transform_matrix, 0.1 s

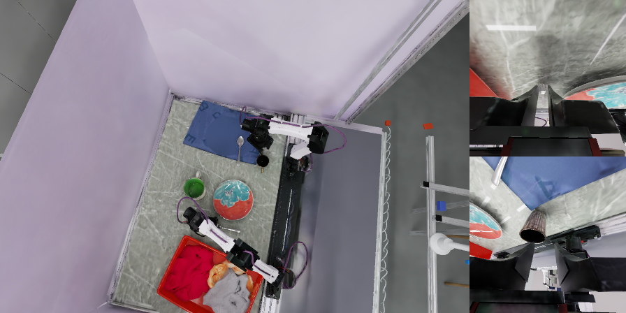R 173 -298 127, -2 11 -99, -56 -82 -8, 43. L 341 127 20, -11 -1 -99, 0 -100 1, 21. Camera 238 148 1460, 6 -27 -96, -98 -20 0
right matrix: 0.826 -0.564 -0.020 0.173 -0.559 -0.822 0.110 -0.298 -0.078 -0.079 -0.994 0.127; gripper: 0.043
left matrix: 0.993 -0.005 -0.114 0.341 -0.006 -1.000 -0.007 0.127 -0.114 0.007 -0.993 0.020; gripper: 0.021

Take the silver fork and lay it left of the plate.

right matrix: 0.811 -0.582 -0.061 0.170 -0.563 -0.804 0.190 -0.296 -0.160 -0.120 -0.980 0.124; gripper: 0.044
left matrix: 0.992 -0.003 -0.128 0.335 -0.003 -1.000 -0.003 0.127 -0.128 0.003 -0.992 0.011; gripper: 0.000
